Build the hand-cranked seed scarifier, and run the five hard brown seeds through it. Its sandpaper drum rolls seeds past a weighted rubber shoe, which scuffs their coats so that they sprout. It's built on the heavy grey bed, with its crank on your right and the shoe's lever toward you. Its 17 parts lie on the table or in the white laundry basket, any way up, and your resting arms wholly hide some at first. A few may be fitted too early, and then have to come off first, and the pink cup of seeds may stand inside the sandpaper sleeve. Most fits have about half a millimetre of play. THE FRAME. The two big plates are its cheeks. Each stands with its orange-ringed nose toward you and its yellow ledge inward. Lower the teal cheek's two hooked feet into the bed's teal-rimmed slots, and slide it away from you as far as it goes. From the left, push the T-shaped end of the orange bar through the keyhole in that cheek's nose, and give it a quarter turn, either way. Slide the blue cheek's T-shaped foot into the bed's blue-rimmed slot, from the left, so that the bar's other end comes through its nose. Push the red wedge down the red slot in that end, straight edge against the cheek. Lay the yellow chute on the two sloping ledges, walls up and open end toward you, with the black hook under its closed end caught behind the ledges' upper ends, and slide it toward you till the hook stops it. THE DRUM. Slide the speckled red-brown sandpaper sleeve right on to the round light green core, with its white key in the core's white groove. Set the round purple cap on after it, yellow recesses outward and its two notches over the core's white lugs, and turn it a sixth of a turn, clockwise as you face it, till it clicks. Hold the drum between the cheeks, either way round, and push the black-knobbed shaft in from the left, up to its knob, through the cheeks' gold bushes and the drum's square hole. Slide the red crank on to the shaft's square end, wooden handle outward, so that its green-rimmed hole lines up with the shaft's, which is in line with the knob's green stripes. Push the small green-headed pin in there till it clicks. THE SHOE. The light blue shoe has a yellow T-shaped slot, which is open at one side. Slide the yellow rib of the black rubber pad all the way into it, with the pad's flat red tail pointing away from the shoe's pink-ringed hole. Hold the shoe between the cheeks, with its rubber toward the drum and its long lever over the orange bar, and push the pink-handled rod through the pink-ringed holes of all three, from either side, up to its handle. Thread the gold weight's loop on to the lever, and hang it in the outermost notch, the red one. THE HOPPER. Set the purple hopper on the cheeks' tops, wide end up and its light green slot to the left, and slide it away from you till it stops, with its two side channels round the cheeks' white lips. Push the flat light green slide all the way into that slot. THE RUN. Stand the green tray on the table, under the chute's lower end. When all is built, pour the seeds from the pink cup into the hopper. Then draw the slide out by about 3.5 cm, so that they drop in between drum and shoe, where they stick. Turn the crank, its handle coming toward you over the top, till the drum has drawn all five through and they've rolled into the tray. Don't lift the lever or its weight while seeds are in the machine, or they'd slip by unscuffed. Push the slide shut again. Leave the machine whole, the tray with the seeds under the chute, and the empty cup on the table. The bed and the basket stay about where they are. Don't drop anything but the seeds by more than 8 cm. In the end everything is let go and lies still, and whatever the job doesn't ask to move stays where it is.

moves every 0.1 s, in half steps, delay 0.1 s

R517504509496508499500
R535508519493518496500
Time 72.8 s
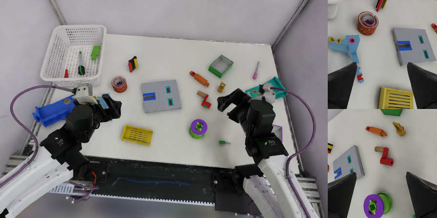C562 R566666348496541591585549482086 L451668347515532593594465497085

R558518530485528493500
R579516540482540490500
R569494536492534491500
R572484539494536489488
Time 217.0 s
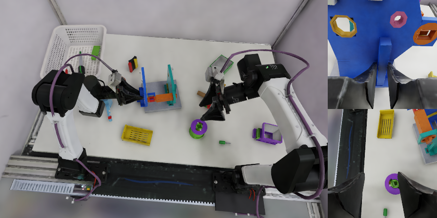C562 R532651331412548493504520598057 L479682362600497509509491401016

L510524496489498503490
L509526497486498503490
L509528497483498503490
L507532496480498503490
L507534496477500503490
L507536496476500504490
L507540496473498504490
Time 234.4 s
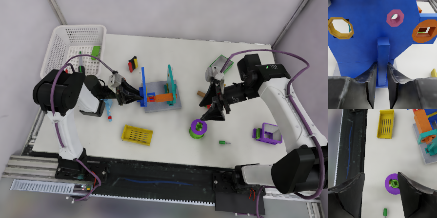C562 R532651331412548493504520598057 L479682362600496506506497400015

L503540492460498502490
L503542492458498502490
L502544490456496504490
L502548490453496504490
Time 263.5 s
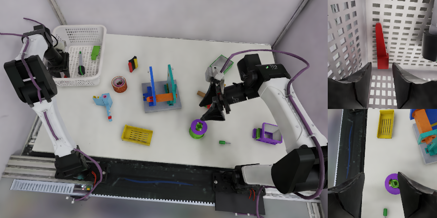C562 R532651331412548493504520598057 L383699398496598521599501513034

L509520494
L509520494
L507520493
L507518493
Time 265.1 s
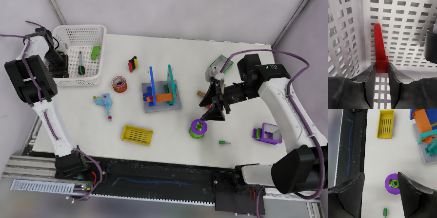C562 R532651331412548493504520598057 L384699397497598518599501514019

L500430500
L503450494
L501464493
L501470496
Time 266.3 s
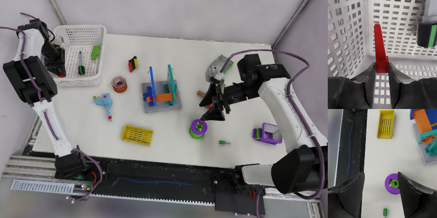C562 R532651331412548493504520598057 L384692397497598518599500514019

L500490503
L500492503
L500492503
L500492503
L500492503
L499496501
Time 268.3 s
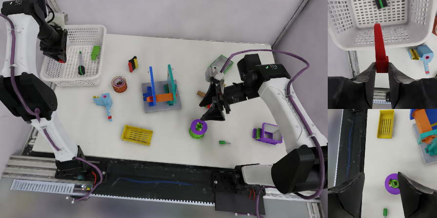C562 R532651331412548493504520598057 L406648382497593536599507492019

L553476403490522498490
L542498417487518498490
L535522427486516497490
L530540434486514497490
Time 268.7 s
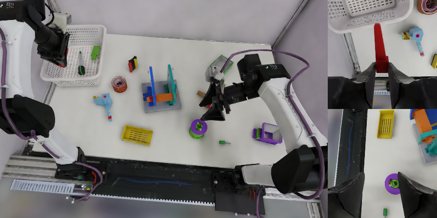C562 R532651331412548493504520598057 L413640368499592539598508483019

L522572442484508496490
L512590458487502496490
L506588480490500496490
L500594494492496494490
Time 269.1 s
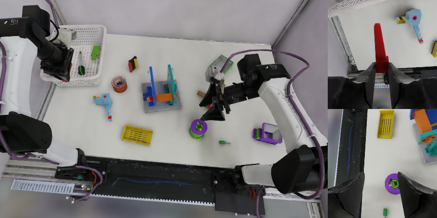C562 R532651331412548493504520598057 L416649356500595531598506480019

L499596501494494494490
L497608497492492494490
L494586500494490494490
L494584500497488494490
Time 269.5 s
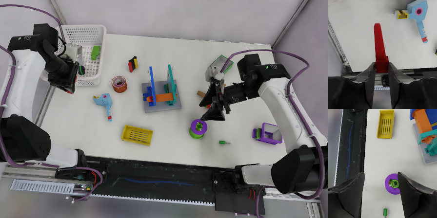C562 R532651331412548493504520598057 L416662353501596527598505481019

L494588494497488494490
L494602483493486493490
L496584487493488493490
L494584486494488494490
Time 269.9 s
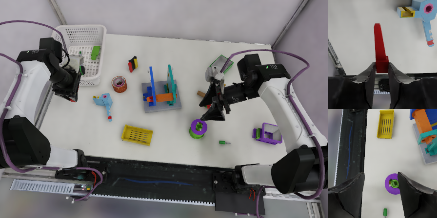C562 R532651331412548493504520598057 L415673350500597525599503486019

L497588480494488494490
L499600467492488494490
L500580475492488494490
L500580475494488494490
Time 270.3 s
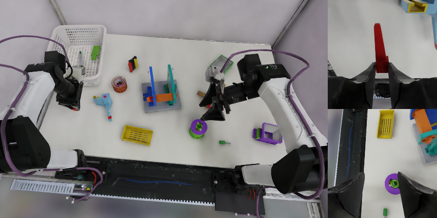C562 R532651331412548493504520598057 L415683345500598522599502490019

L500582472494488494490
L500582466493488493490
L502582473492490494490
L500580486496492496490
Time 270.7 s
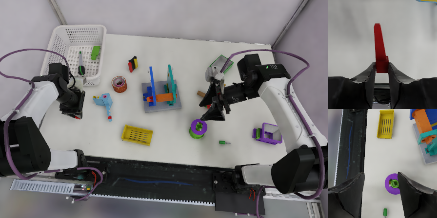C562 R532651331412548493504520598057 L414692341500598521600501493019

L503574492496494496490
L501568493494496494490
L500558494494496494490
L501554493494496494490
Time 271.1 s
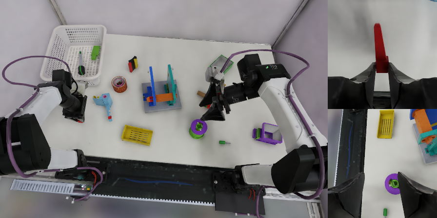C562 R532651331412548493504520598057 L414698341500597522600502494019

L504544487492496494490
L506538486492498494490
L506534483492498494520
L507532482489498494520
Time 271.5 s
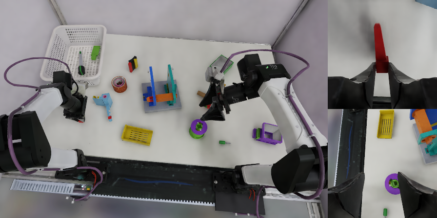C562 R532651331412548493504520598057 L414700342499597524600502495020

L507532479489498494519
L507530479489498494500
L506528480489498494500
L504518487493498496500
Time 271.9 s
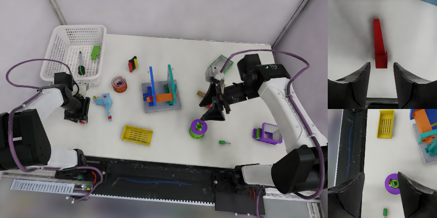C562 R532651331412548493504520598057 L415703340500598520600501495038

L501508496
L501490499
L501476496
L500458492
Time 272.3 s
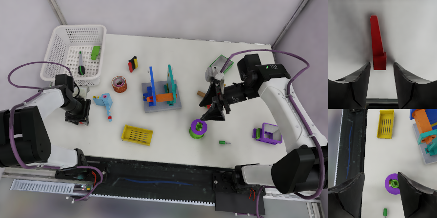C562 R532651331412548493504520598057 L415704340501598519600499496038

L499442490
L497436494
L497438497
L499454496
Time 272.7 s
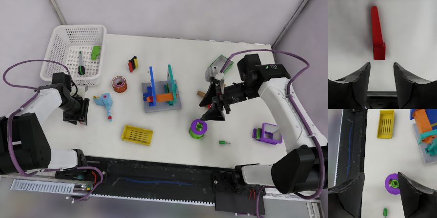C562 R532651331412548493504520598057 L415698339501598520600499496038

L499468496
L499476499
L497478506
L497478508
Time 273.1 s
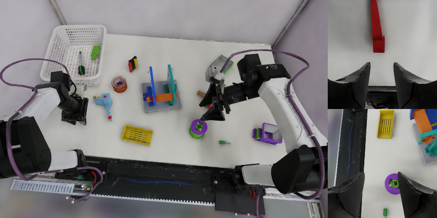C562 R532651331412548493504520598057 L415697337502598518600499496038

L496478510
L497480508
L497488503
L499496499
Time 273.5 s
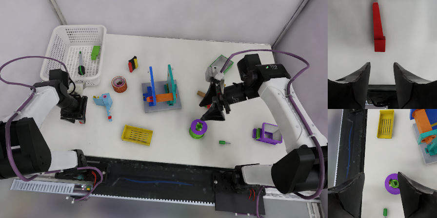C562 R532651331412548493504520598057 L415694338501598519600499496038

hold
hold
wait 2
R494494520510498502500 L499492496508502500510
R488490539520496503500 L497482491518502499510
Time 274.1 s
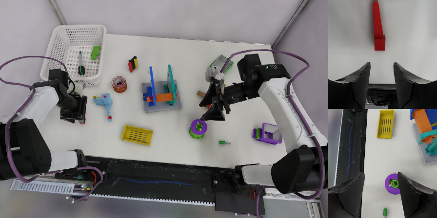C562 R532651331412548493504520598057 L415694338501598519600499496041

R482482568532496507521 L496472487530502499513
R477474590544496510521 L499472479534504500507
R478474580541496510515 L504488479524506499505
R475470580541494510508 L507512490517506497500
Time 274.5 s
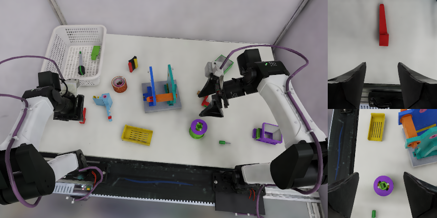C562 R531650340412547500503507600077 L413686337499592539600502497053

R475468575539494512508 L507532499510506496500
R474468573539494512505 L507542501507504496500
R478474552530494510500 L504532507507504499500
R480474545527494510500 L503526514508504500500
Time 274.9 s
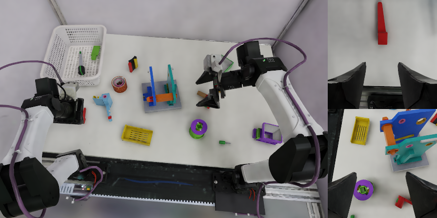C562 R529648349410544506502492600085 L414689336501591541600501496053

R481474541525494509500 L503528517506504500500
R481474541523494509500 L504534513
R480476537523494509500 L506534511
R481476532520494509500 L507532510
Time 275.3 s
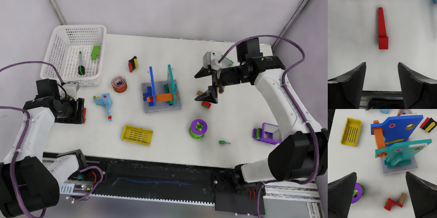C562 R528646354410542508502484599085 L413691338501590543600501495053

R483478528518494507500 L507528507
R484478527518494507500 L507524504
R484478527517496506500 L507522501
R484478524515496507500 L508520500
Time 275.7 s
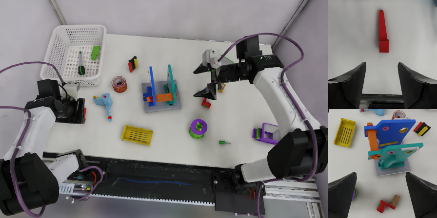C562 R527645357409541510502479598085 L413692339501590544600501495053

R484480518513496507500 L510520499
R487482513508496506500 L507518499
R489484508507496504500 L504510501
R489486506504496504500 L501504501
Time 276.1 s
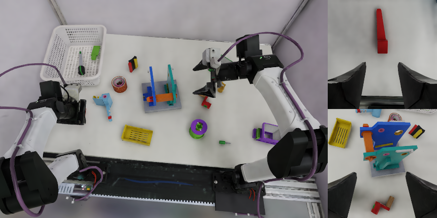C562 R526644358409540512502475597085 L414694338502590543600501494053

R489486506504496504500 L501500501
R490488507504496504500
R493492504
R497496503
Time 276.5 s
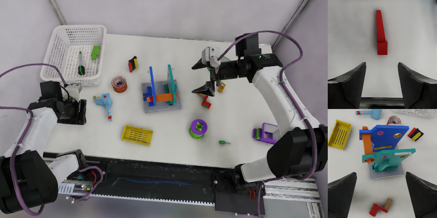C562 R525643359408538511500474596085 L414694339502590544600501494053

hold
hold
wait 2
L501512504500500500491
L501524510500498500491
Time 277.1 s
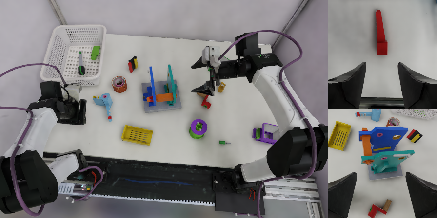C562 R525643359408537510500473596085 L414694339502590544600501494052

L501534516500498500493
L498536521
L496528524
L494524525506498503500
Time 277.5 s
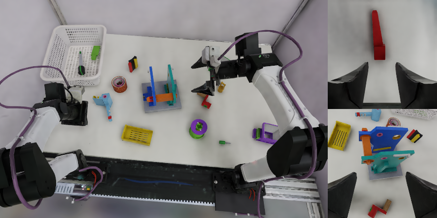C562 R525643359408537510500473596085 L415700339503591542600500494045

L493520521506498503500
L493518518
L493510513
L494506511
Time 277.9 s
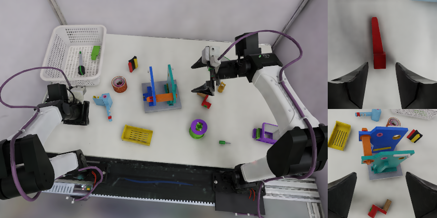C562 R525643359408537510500473596085 L415703341503590543600500494045

L493502507
L496502504
L496504501
L496504501
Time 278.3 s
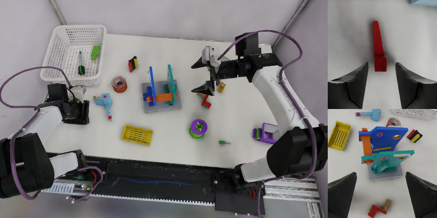C562 R525643359408537510500473596085 L415703342503590544600500494045

L494504500
L494502500
L496500499500498503460
L497500500500498503460
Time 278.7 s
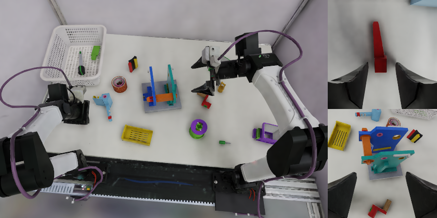C562 R525643359408537510500473596085 L414703342502590544600500494033

L497500500499500501467
L497500500499500501481
L499500499499500501481
L500500500499500501481
L499486499
L500472500
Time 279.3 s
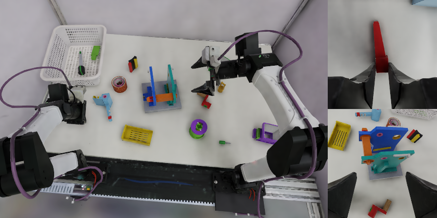C562 R525643359408537510500473596085 L414703342502590544600501494019

L500452500
L500432500
L500426506
L501432504
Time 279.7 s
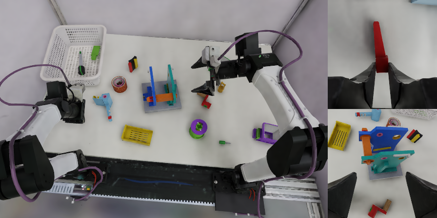C562 R525643359408537510500473596085 L414697343501590544600502495019

L503458497
L503474497
L501480499
L501480504
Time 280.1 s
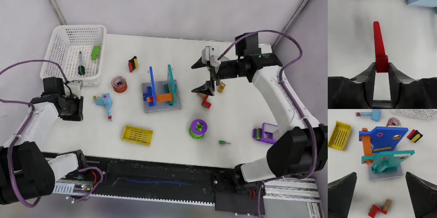C562 R525643359408537510500473596085 L414694341501591542600501495019

L500478508
L498478510
L498480510506500500490
L501486507
